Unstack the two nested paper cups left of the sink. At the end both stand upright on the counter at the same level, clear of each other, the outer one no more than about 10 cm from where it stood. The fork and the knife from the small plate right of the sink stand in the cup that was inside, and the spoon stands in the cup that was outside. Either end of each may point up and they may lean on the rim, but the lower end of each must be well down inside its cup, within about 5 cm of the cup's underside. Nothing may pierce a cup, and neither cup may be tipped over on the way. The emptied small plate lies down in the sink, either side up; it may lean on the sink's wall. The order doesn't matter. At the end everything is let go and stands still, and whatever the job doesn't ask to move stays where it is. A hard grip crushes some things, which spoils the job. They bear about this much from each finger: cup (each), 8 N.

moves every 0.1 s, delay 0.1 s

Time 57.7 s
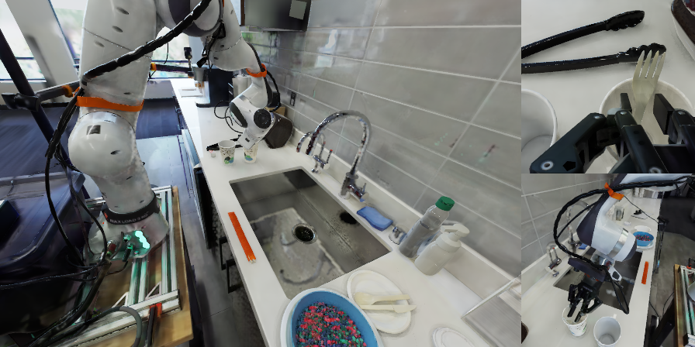C534 R487618492483561577598501521029e451489386

R502493495
R503485490
R505471480
R505460471
R506460460497499499500
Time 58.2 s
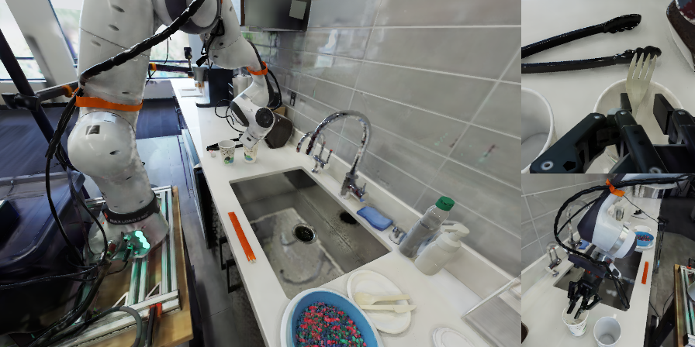C534 R489613490483560578597499522029e448486384

R505465452495497498500
R504472448494496497500
R500482460495497498500
R501489460495496498500
R503495458494494497500
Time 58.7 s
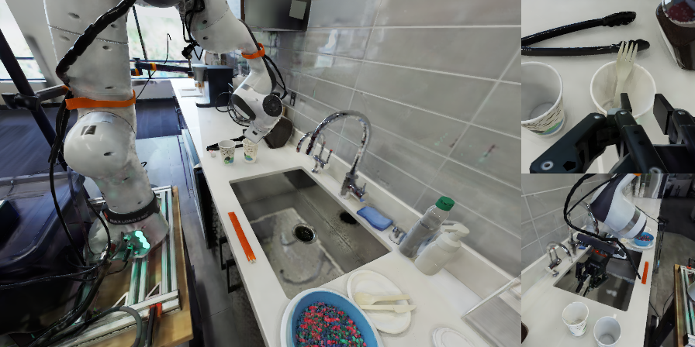C534 R494603476482564575596495527029e439479376

R507497453493493496500
R506497462494495497500
R507495461494495496500
R507495459494495495500
R509494454493493494500
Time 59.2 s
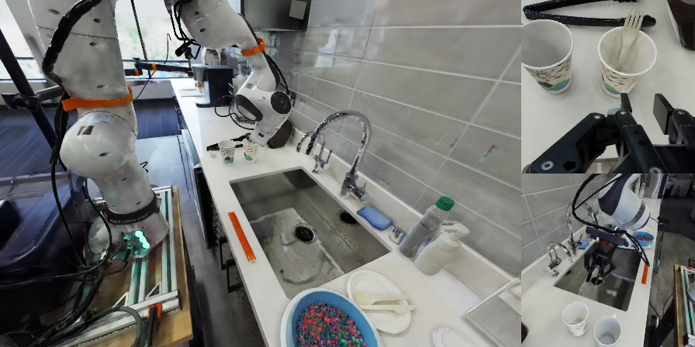C534 R498603461480570568593491536029e436477371

R507494462495495496500
R508494461495494495500
R508496459495493494500
R510497455494492493500
R508497463495494494500
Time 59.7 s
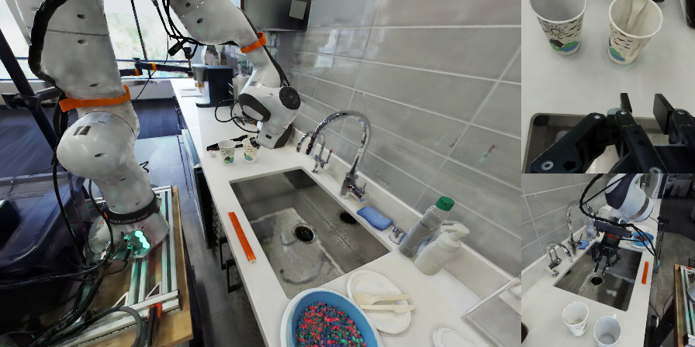C534 R502603446479576562589488544029e433476368

R509497462495494494500
R510498460495493494500
R512498455494491493500
R510498464495493494500
R511498463495493494500
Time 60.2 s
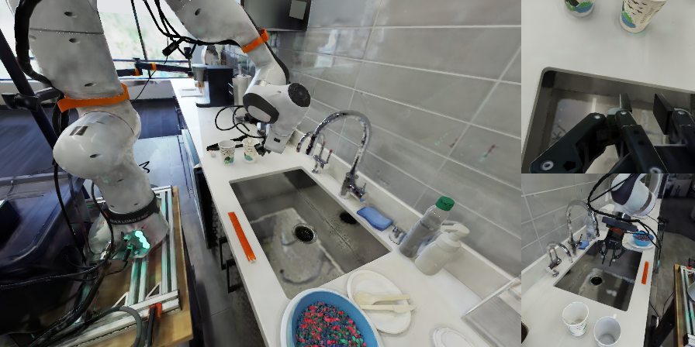C534 R507603431480580556584485552029e431475365

R512499461495493493500
R514500456494492492500
R511499464496493494500
R512500464496493494500
R513501462495492493500
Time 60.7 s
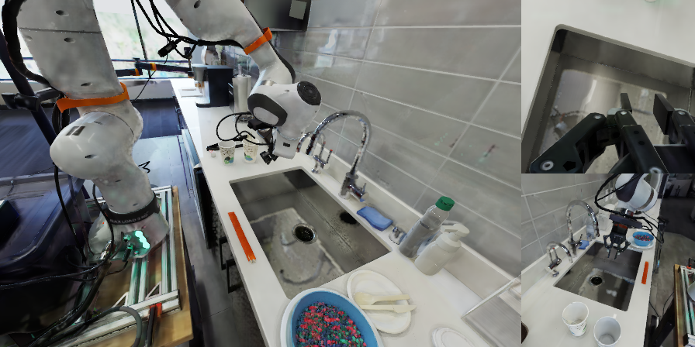C534 R512603418481584550578482560029e431474362

R516501457494491492500
R514500466495493494500
R516500465495493494500
R518501464495492493500
R521501459494491492500
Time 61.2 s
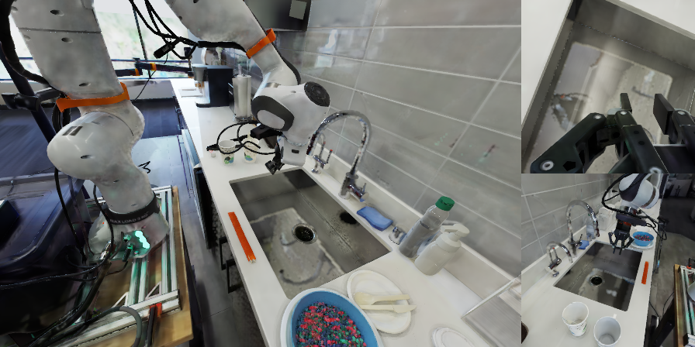C534 R516605403483589543571481568029e432474361

R520501467496493493500
R523502466495493493500
R525504465495492493500
R528506460494491492500
R526506468495493493500
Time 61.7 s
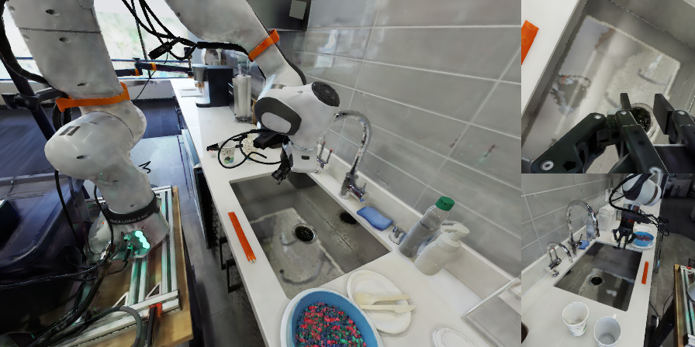C534 R520605389486592537563480575029e432475359

R529509467494493493500
R532510465494492492500
R536512461493491491500
R532511468494493493500
R533511466494493493500
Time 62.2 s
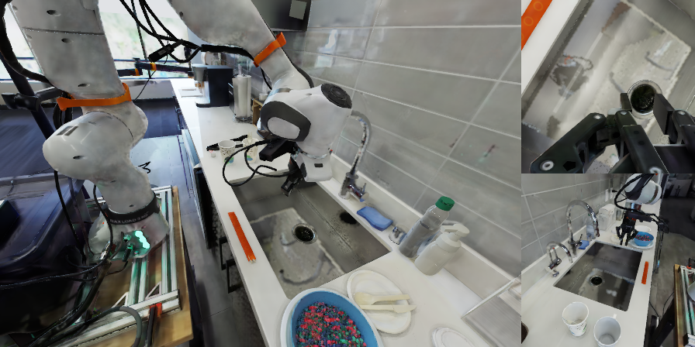C534 R526607376489595531555480581029e435475357

R536512465494492492500
R539512461493491491500
R534511468494493492500
R535512467494492492500
R538512466494491492500
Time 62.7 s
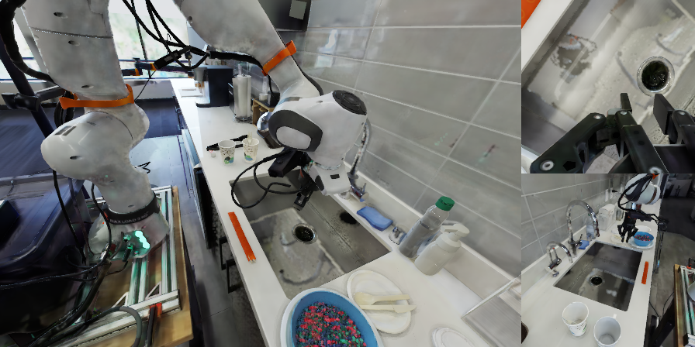C534 R534610364494597525546480586029e441477356

R541513462493491491500
R537511469494493493500
R538512468494492493500
R540513467493491492500
R544514463493491491500
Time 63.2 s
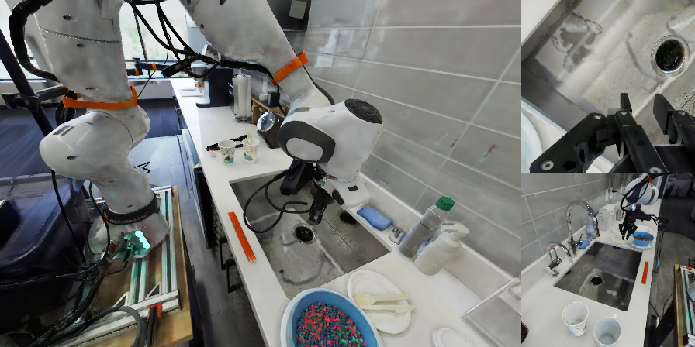C534 R543613352499598519537482591029e447480354

R538512470494493492500
R539513469494492493500
R541513467493491492500
R544514463492490491500
R539512470494492492500
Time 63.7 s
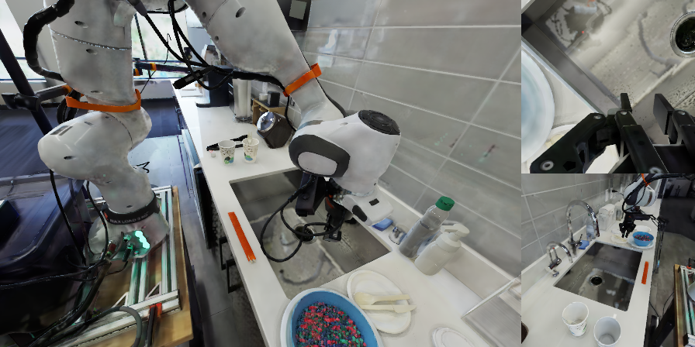C534 R552616341505599514527485595029e453483352

R539513469494492493500
R541513467493492492500
R545513463493491491500
R539512470494492492500
R539513469494492492500
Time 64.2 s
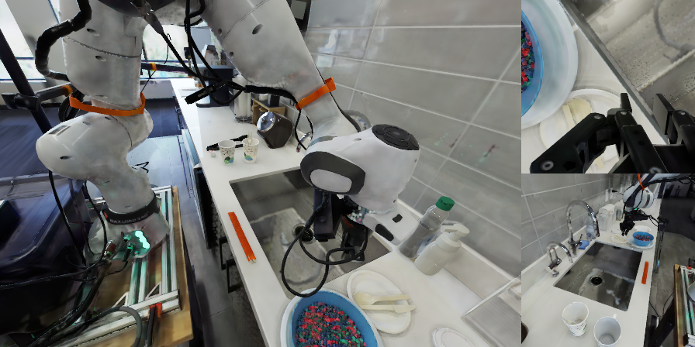C534 R562619329511599509518489598029e460488349

R542513467493491492500
R542512468493491492500
R542512468493492492500
R540512471494492492500
R538511475495493492500
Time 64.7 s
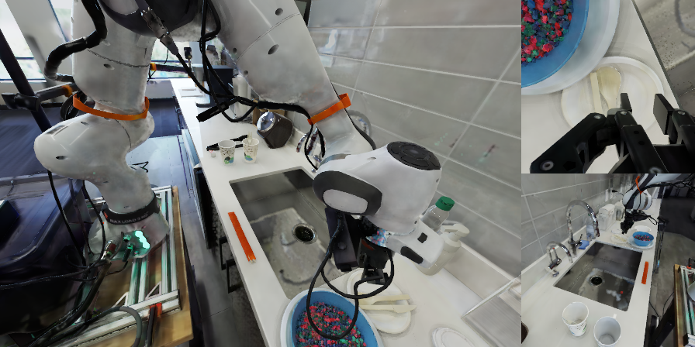C534 R570622318517598504509494599029e466493346

R532509483496494494500
R529508486497495494500
R527506489497495494500
R526505490497496494500
R525505491497496495500
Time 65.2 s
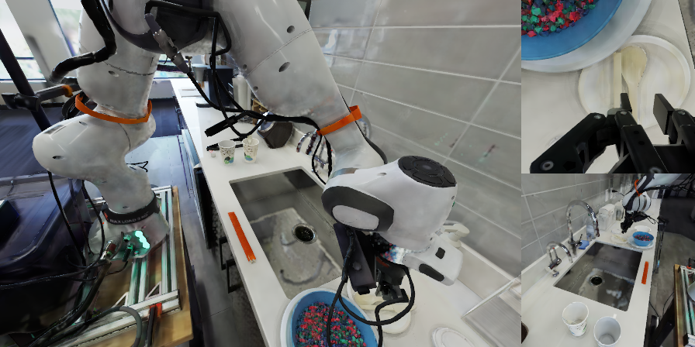C534 R576624312520598502504497600029e469497343

R523505492497497495500
R523505492497497495500
R522505492497497495500
R522505492497496495500
R520504494498497495500
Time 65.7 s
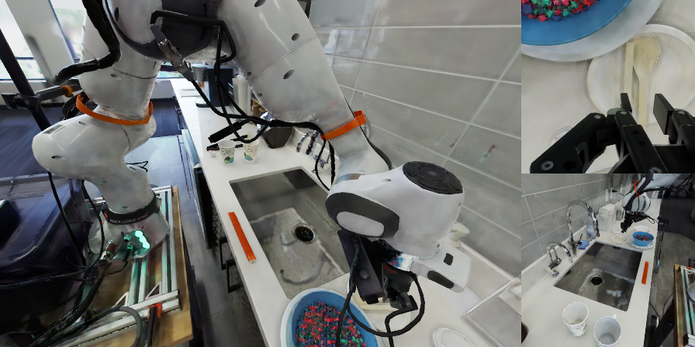C534 R578625309522598501502498600029e471499342

R518504496498497496500
R517503498498498496500
R516502499498498496500
R516502500498498496500
R515502500498498496500
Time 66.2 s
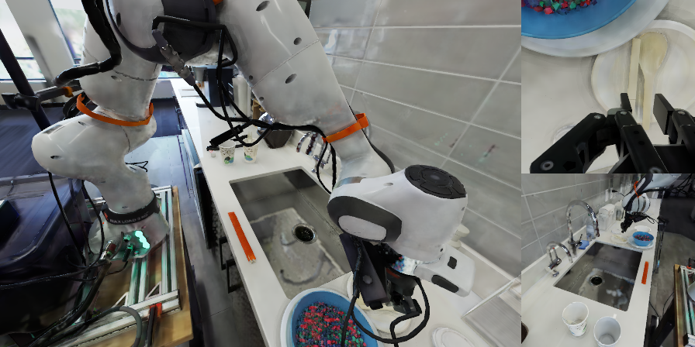C534 R580625308523597501501499600029e472500341

R512503500499499497500
R508503499
R504502499
R502500499
hold
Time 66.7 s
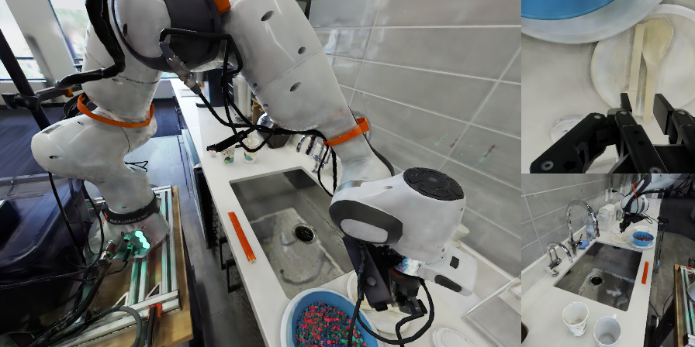C534 R583626308526597500500500600029e473501340

R499498501
R499499501
R498499501
R498499501
R498499501
R498499501
R498499501
R498499501
R498499501
R498499501
R498499501
R498499501
R498499501
R498499501
R499508501500500501489
R499516501500500501489
R500525500500499501492
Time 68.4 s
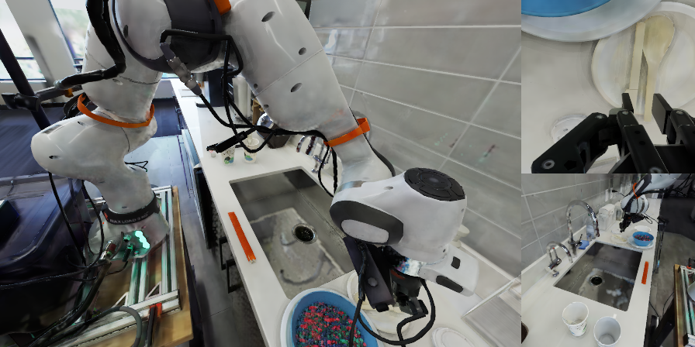C534 R583627308526597500500500600018e473502340

R502531500
R504531498
R507528497
R508524496
R510520495
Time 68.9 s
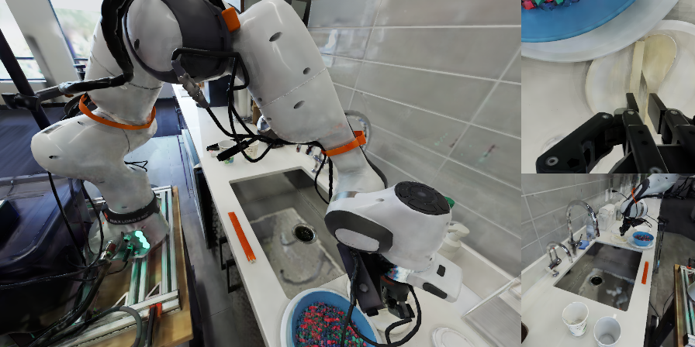C534 R581635309524597500499500600019e475505340

R511517495
R511514495
R511514495
R511514496
R510515496
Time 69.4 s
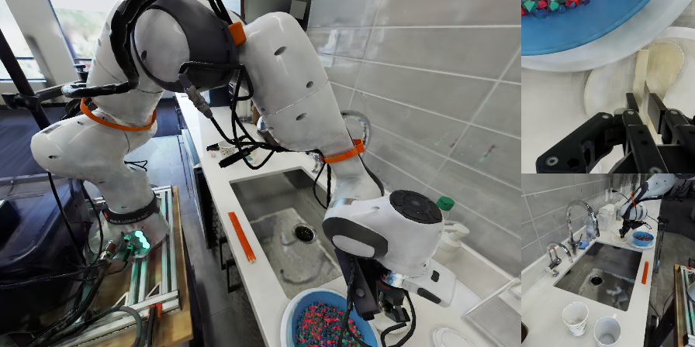C534 R581639309524597500499500600019e477507339

R510513496
R510511496
R510509496
R510509496
R508509496
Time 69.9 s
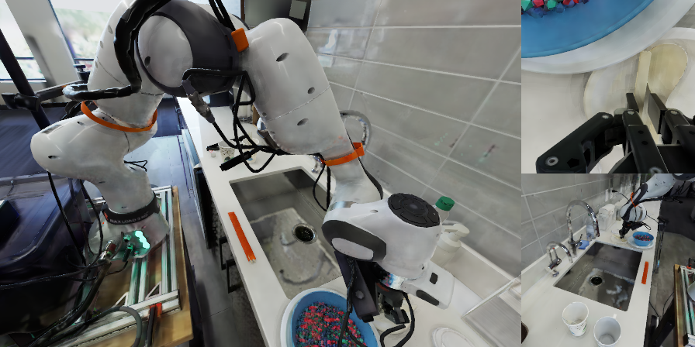C534 R582640309524597500499500600019e478508339

R506509497
R503509498
R502509499
R501508499
R501508499
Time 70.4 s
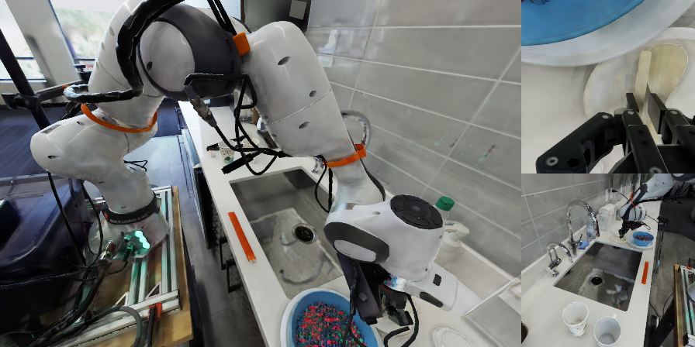C534 R584640308525597500499500600019e478509338

R501508499
R501503499
R501497499
R503494499
R506491498
R508491498
R509492498
R507494499
R504496499
R501497500
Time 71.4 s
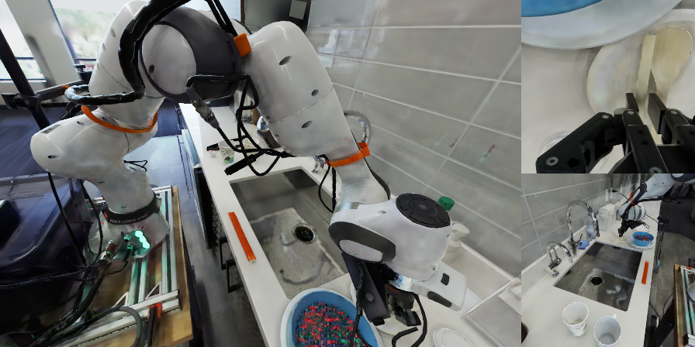C534 R587638307527596500498501600019e479510338

R500497500
R499497500
R498496500
R499496500
R498497500
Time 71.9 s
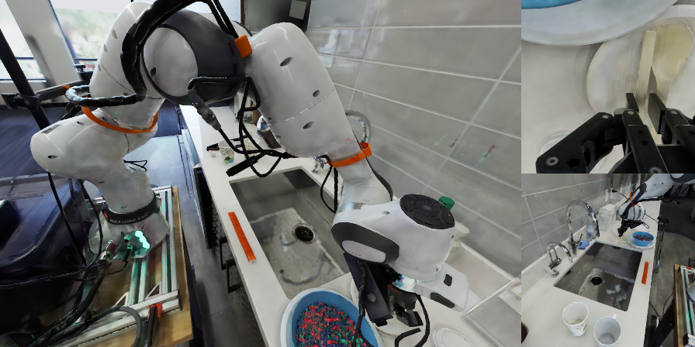C534 R587638307526597500498500600019e479510338

R498498500
R498498501
R499498502
R499498502
R499498501
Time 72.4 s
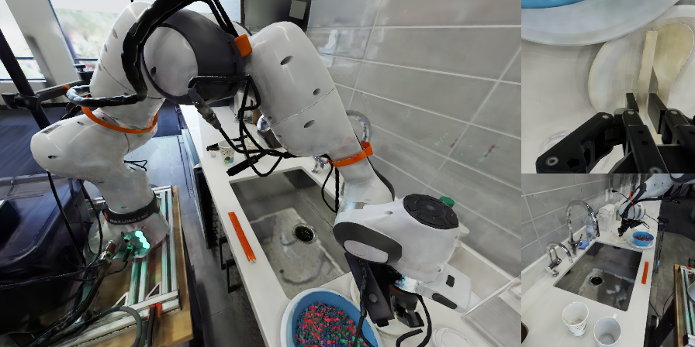C534 R587638307525597500499500600019e479510338

R499498500
R498498499
R498498499
R499498500
R499499501
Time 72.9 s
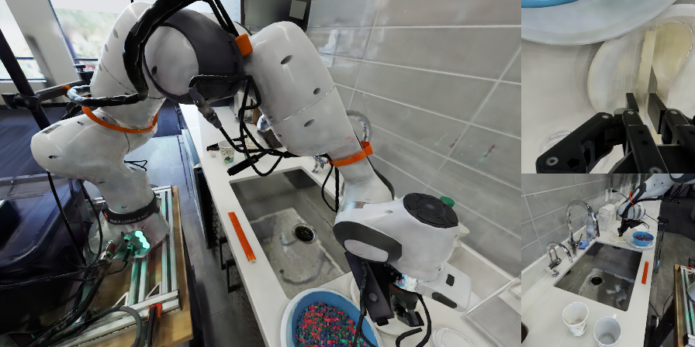C534 R587638307525597500499500600019e479510338

R498499501
hold
hold
R498501501
R498501501
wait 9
R501502500
R501505500
R501507499
R501509499
R502510498
